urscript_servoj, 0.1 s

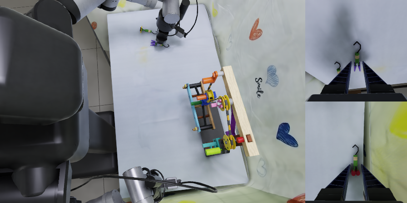R joints 7 -26 9 -127 -12 92 -74, 262 -303 31, 30 -12 -95, 2 -99 13, 36. L joints -51 61 -60 -57 83 73 98, 357 433 28, -12 3 -99, -26 -97 1, 37. Camera 254 -169 970, 3 27 -96, 99 -12 0
servoj([0.1166, -0.4549, 0.1500, -2.2134, -0.2020, 1.6109, -1.2871]) # right
rq_move(166) # right
servoj([-0.8960, 1.0709, -1.0478, -0.9917, 1.4440, 1.2758, 1.7144]) # left
rq_move(165) # left

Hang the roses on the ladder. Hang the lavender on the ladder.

servoj([0.1171, -0.4525, 0.1539, -2.1935, -0.1980, 1.5900, -1.2879]) # right
rq_move(168) # right
servoj([-0.8901, 1.0602, -1.0536, -0.9847, 1.4327, 1.2622, 1.6988]) # left
rq_move(167) # left
